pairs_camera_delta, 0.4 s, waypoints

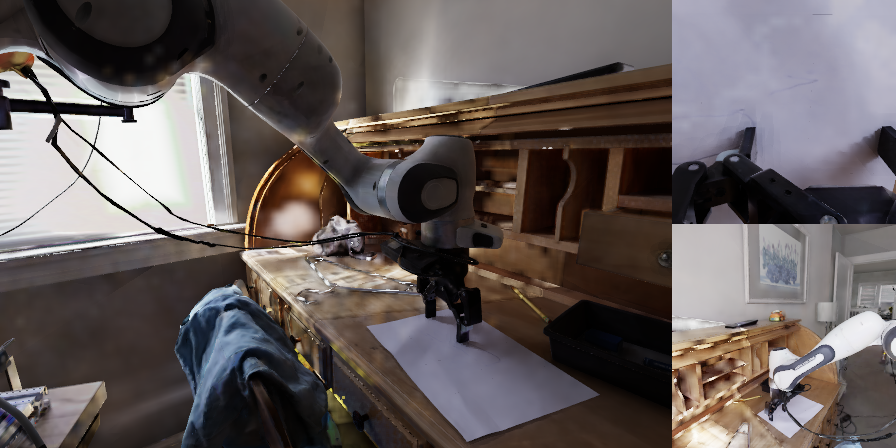R 203 195 623, 7 97 22, -34 -19 92, 88. Camera 334, -4 -98 -22

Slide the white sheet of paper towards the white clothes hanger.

position x=-14 y=+1 z=+12 rotation rx=-0.2 ry=-0.1 rz=+2.4
